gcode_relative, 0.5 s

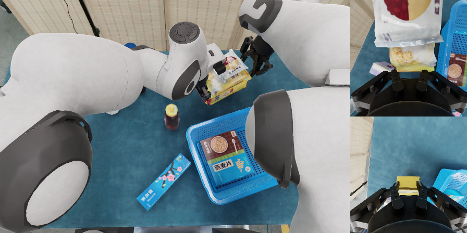R 622 -257 140, -8 25 -97, -89 -45 -4, 51. L 538 -91 124, 10 -21 -97, -89 -46 1, 51. Camera 130 -14 851, 38 1 -92, 2 -100 0

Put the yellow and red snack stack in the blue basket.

T1 G91 G1 X-54.9 Y-41.5 Z58.5 A-2.3 B-1.1 C-20.0 S50.9
T2 G91 G1 X-12.1 Y-31.9 Z55.3 A2.3 B0.9 C-19.6 S50.6
